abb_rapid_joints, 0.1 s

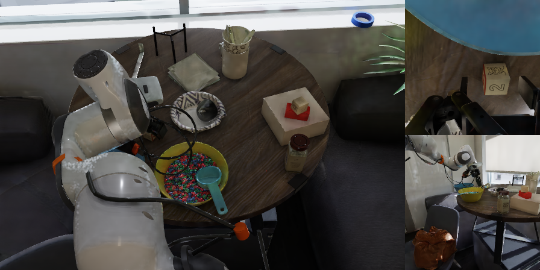R joints 11 35 -27 -78 -1 126 52, 758 -182 33, 18 -30 -94, 86 50 1, 65. Camera 144 -2 779, 55 -31 -78, -50 -87 -1
MoveAbsJ [10.7,35.5,-27.2,-78.3,-1.1,125.6,51.6], vmax, fine, tool0;
g_MoveTo 65.0;

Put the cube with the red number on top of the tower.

MoveAbsJ [9.6,37.4,-26.4,-77.2,-0.8,126.5,49.9], vmax, fine, tool0;
g_MoveTo 60.7;
